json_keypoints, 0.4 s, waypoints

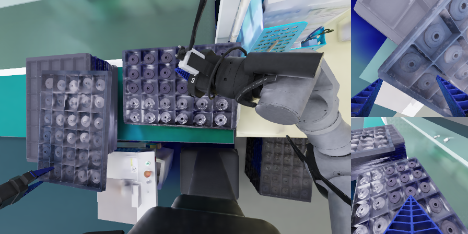R 431 81 277, 30 84 -46, 94 -34 -1, 0. L 68 610 255, 21 -7 -98, 64 -75 19, 103. Camera 295 -2 721, -1 20 -98, -1 -98 -20
{"right": {"points": [394.9, -18.9, 331.5, 421.9, 84.8, 276.6, 440.7, 77.9, 276.5]}, "left": {"points": [42.6, 618.5, 372.4, 107.1, 564.0, 267.2, 28.4, 656.1, 243.6]}}

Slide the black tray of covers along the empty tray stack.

{"right": {"points": [398.2, -1.9, 330.0, 425.7, 102.4, 276.3, 444.5, 95.5, 276.3]}, "left": {"points": [62.8, 633.2, 371.8, 124.9, 574.7, 267.3, 53.0, 671.9, 242.9]}}
